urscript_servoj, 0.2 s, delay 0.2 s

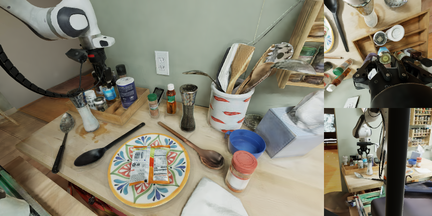R joints 27 6 -18 -127 1 134 23, 535 78 141, 0 -2 -100, 29 96 -2, 49. Camera 108 -494 449, 68 43 -59, 48 -87 -8
servoj([0.4689, 0.1000, -0.3213, -2.2229, 0.0191, 2.3433, 0.4017])
rq_move(115)

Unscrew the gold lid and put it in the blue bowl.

servoj([0.4077, -0.2615, -0.3361, -2.3349, -0.1013, 2.1107, 0.7604])
rq_move(232)
